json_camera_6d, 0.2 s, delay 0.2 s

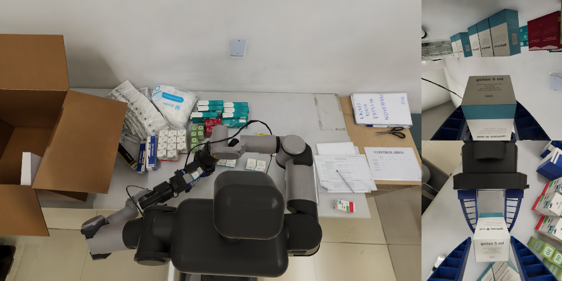R -60 144 1054, -36 49 80, -54 -80 25, 55. L -72 167 1107, 82 -44 37, -54 -81 24, 50. Camera 1218, -1 -41 -91
{"right": {"position": [-0.060, 0.144, 1.054], "rotation": [-0.760, 0.346, -0.550, -0.543, -0.802, 0.247], "gripper": 0.055}, "left": {"position": [-0.072, 0.167, 1.107], "rotation": [-0.199, 0.397, 0.896, -0.539, -0.808, 0.238], "gripper": 0.050}}

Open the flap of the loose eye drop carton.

{"right": {"position": [-0.060, 0.144, 1.056], "rotation": [-0.760, 0.348, -0.549, -0.544, -0.803, 0.244], "gripper": 0.046}, "left": {"position": [-0.072, 0.167, 1.106], "rotation": [-0.199, 0.395, 0.897, -0.539, -0.808, 0.237], "gripper": 0.042}}
